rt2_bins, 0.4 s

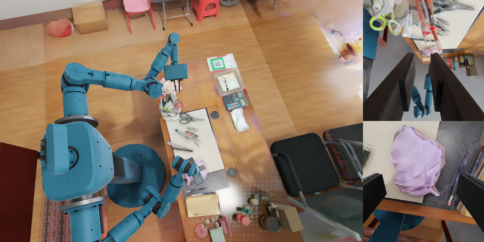R 500 -138 151, 15 2 -99, 20 -98 1, 72. L 506 372 232, -10 -78 -62, 99 -14 2, 15. Camera 391 -194 1362, 8 30 -95, 97 -24 0

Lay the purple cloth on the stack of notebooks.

0 130 128 117 127 136 129 0 129 128 128 128 128 128 206
